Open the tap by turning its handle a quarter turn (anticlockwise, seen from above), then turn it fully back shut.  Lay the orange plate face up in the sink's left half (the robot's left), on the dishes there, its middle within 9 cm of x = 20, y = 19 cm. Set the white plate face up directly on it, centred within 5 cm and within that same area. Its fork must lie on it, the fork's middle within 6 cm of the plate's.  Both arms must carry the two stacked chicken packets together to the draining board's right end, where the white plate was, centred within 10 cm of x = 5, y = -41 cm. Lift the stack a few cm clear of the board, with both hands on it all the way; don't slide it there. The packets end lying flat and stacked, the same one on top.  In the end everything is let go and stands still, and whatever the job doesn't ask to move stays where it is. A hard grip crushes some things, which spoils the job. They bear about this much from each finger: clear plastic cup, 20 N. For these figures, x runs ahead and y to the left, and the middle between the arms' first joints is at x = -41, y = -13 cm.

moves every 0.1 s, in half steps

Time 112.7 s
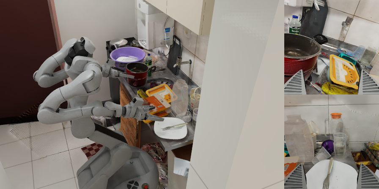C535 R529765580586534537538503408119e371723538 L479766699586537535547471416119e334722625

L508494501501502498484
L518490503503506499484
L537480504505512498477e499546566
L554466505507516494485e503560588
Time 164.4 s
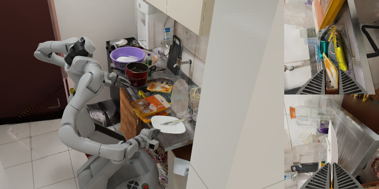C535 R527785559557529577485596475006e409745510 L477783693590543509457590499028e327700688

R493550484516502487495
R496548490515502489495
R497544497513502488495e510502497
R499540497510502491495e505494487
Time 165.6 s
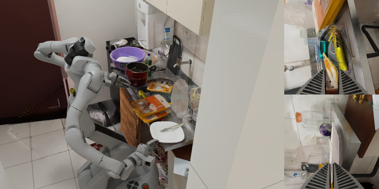C535 R526800554562510578497599490006e414749512 L477783693590543509457590499028e327700688

R498520506500498500494
R498520506
R500520506
R499518508
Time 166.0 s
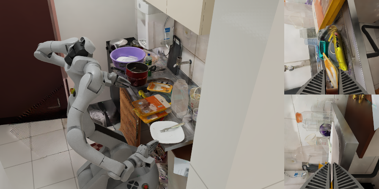C535 R526802554562508578498600491005e415750513 L477783693590543509457590499028e327700688

R497518507
R495516507497498501514
R495516507497498503514
R495514507497498503512
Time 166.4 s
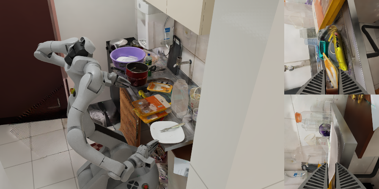C535 R526803554562509578498600490017e415750513 L477783693590543509457590499028e327700688

R497512507
R497508507
R498506506
R497506503
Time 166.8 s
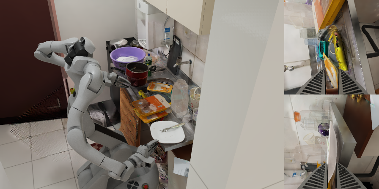C535 R526803555561510578497599490018e415750513 L477783693590543509457590499028e327700688

R497504503
hold
hold
hold
hold
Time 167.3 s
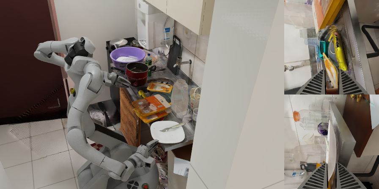C535 R525804555561510578497599490018e415750513 L477783693590543509457590499028e327700688

R502500501496500505500
R501496503494502510500
R504486500491504516508
R503486503487502521507
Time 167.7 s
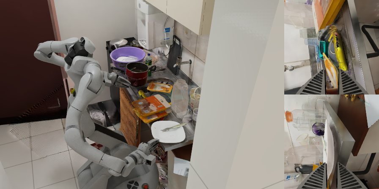C535 R526804557560521577487598483023e413749513 L477783693590543509457590499028e327700688

R503490508485500520500
R505492509487500516500e484476476
R505492504489500511500e486470466
R503502499488500508500
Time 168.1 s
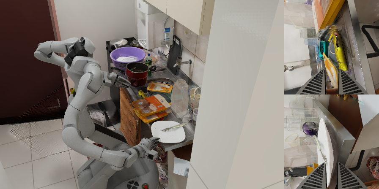C535 R527803558557535574477594474024e411746510 L477783693590543509457590499028e327700688

R506502502491500507500
R509500506491500507500
R507498505491500505500e495484481
R506496502e494484483
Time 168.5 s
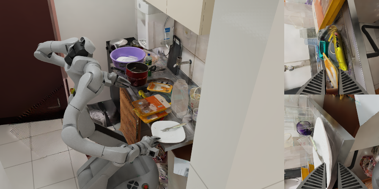C535 R528804560555542572473591468024e410744508 L477783693590543509457590499028e327700688

R503496499
R503496499500502500475
R503496499500502500475
R503496499502502501492
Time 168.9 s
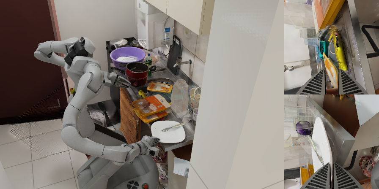C535 R528804560555543572473590467005e410743507 L477783693590543509457590499028e327700688

R502496496502502501495
R502498496500500500495
R501498498500500500495
hold
